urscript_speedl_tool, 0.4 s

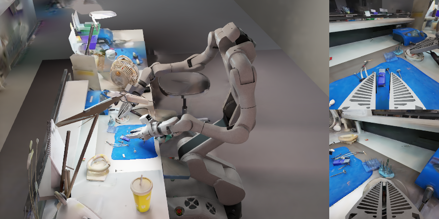R -285 1219 1705, -54 59 -60, -74 0 67, 7. L -200 1193 1486, -75 50 42, 49 0 87, 35. Camera 1246, 0 56 83, 100 0 0

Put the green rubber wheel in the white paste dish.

speedl(in_tool([0.000, 0.000, 0.000, 0.00, 0.00, 0.00]), a=5) # right
rq_move(244) # right
speedl(in_tool([-0.002, 0.000, -0.001, 0.00, 0.00, 0.00]), a=5) # left
rq_move(180) # left
